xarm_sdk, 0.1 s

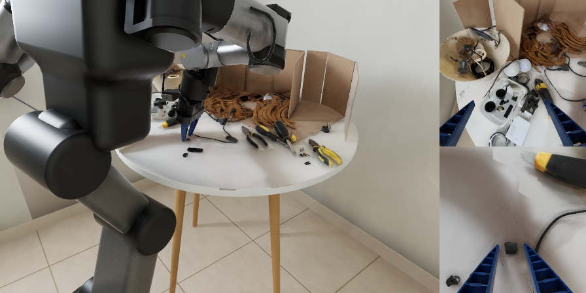R 283 50 17, -5 24 -97, 97 22 0, 37. L 332 312 193, 77 -23 -59, -26 -97 3, 101. Camera -418 -636 525, 69 54 -49, 62 -79 0
right.set_servo_cartesian([282.7, 50.2, 17.5, 180.0, -14.1, 102.9])
right.set_gripper_position(310)
left.set_servo_cartesian([332.3, 312.0, 192.5, 176.9, -53.5, -12.6])
left.set_gripper_position(850)

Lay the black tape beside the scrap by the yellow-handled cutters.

right.set_servo_cartesian([281.9, 49.5, 14.6, 180.1, -14.0, 102.9])
right.set_gripper_position(309)
